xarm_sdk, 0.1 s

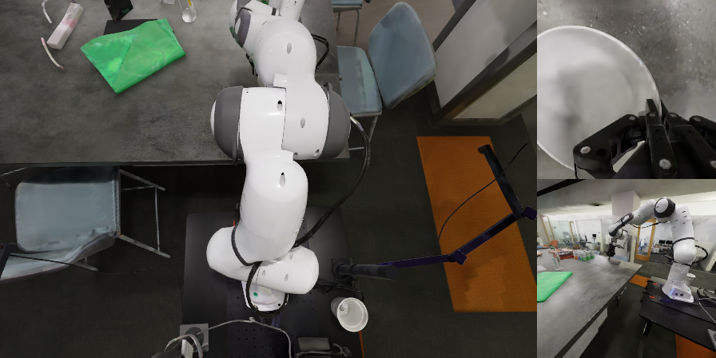R 656 -20 106, 4 28 -96, 20 94 29, 6. Camera -14 -14 903, 31 -2 -95, -6 -100 0
arm.set_servo_cartesian([655.7, -19.9, 106.3, 163.3, -1.0, 168.3])
arm.set_gripper_position(57)

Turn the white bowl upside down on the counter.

arm.set_servo_cartesian([639.0, -35.6, 144.5, 151.8, 0.1, 166.4])
arm.set_gripper_position(5)
